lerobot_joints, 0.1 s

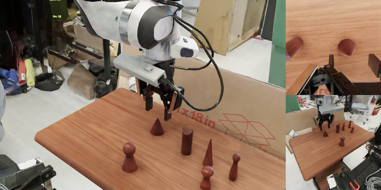R joints 5 39 2 -102 -3 141 9, 651 84 64, 0 0 -100, 0 100 0, 62. Camera 74 -412 580, 62 59 -52, 69 -72 0
{"j1.pos": 5.0, "j2.pos": 39.4, "j3.pos": 2.3, "j4.pos": -101.6, "j5.pos": -3.3, "j6.pos": 141.1, "j7.pos": 9.2, "grip.pos": 70}

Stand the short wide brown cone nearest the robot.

{"j1.pos": 5.1, "j2.pos": 42.7, "j3.pos": 2.2, "j4.pos": -100.8, "j5.pos": -3.5, "j6.pos": 143.8, "j7.pos": 9.2, "grip.pos": 70}
